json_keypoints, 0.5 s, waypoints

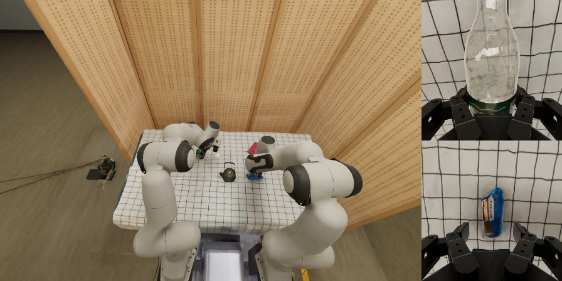R 476 -186 91, 0 -1 -100, -100 -5 0, 63. L 594 187 73, 2 26 -96, -100 5 -1, 57. Camera -127 75 1153, 62 4 -79, 7 -100 0
{"right": {"points": [476.3, -185.0, 211.3, 517.9, -184.3, 91.3, 435.0, -188.5, 91.2]}, "left": {"points": [591.8, 155.2, 188.3, 555.7, 188.9, 72.3, 632.9, 184.9, 72.9]}}

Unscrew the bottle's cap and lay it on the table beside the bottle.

{"right": {"points": [476.1, -185.2, 207.8, 517.7, -183.9, 87.8, 434.5, -188.1, 87.8]}, "left": {"points": [589.9, 155.3, 209.1, 573.0, 187.4, 93.2, 610.2, 185.5, 93.2]}}
